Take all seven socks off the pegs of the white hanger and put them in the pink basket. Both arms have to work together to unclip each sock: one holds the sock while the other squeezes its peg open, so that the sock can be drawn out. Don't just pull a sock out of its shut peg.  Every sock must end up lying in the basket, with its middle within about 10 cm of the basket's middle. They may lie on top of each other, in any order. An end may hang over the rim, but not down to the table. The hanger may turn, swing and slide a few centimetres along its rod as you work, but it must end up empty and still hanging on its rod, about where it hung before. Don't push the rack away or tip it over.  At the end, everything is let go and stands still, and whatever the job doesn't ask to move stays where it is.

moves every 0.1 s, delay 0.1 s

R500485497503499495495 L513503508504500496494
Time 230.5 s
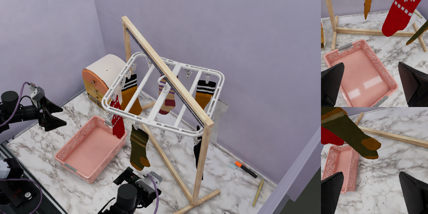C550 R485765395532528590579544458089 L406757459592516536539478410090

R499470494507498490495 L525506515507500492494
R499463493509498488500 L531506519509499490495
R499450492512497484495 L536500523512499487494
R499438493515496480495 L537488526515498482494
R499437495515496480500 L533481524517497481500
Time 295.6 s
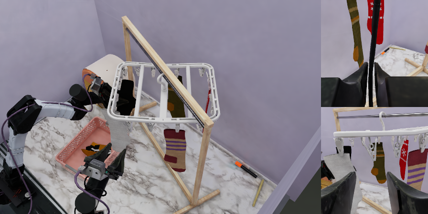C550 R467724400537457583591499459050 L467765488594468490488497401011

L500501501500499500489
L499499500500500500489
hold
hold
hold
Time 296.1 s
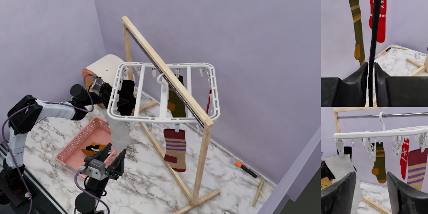C550 R467724400537457583591499459050 L467766489594468491489497401011

hold
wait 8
L494493490500493499490
L488486482500484499490
L483479475500477499490
L480468473502472497490
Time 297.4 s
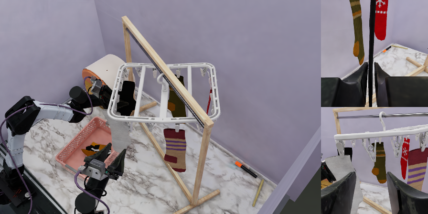C550 R467724400537457583591499459050 L466766483596471498496494400011

L480468479503468496490
L480480487501466497490
L484498490498465499490
L485509492497464501490
L486511491497467501490
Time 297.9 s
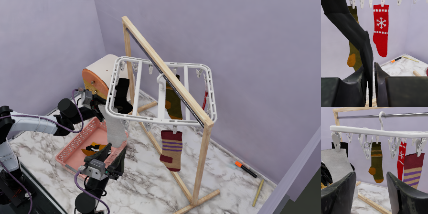C550 R467724400537457583591499459050 L462755467590465524524496403011

L484508489497469500490
L484503486498477498490
L484500482497484496490
L487500476497490495490
L491500470496493493490
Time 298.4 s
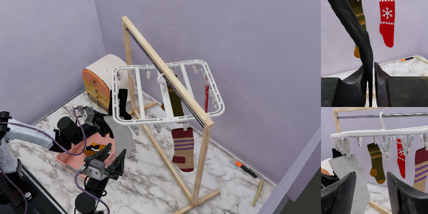C550 R467724400537457583591499459050 L461759455584468543543493410011

L492498479498495494490
L496502478497496493490
L501508477496497494490
L503511480496497495490
L510515473495499496490
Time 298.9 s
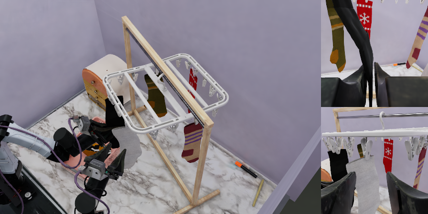C550 R467724400537457583591499459050 L461757444581463545543486411011

L513513471495500495490
L513508475495500494490
L517503474493500492490
L517498476492501490490
L514495482493500490490
